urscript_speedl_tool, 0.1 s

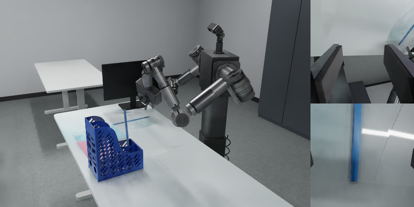R -99 818 2163, -23 96 -14, -56 -1 83, 80. L -27 575 1558, 6 84 54, -72 -34 61, 34. Camera 913, 0 34 94, 100 0 0

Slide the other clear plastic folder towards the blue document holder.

speedl(in_tool([0.070, -0.002, 0.134, -0.02, -0.32, 0.16]), a=5) # right
rq_move(0) # right
speedl(in_tool([0.000, 0.000, 0.000, 0.00, 0.00, 0.00]), a=5) # left
rq_move(146) # left
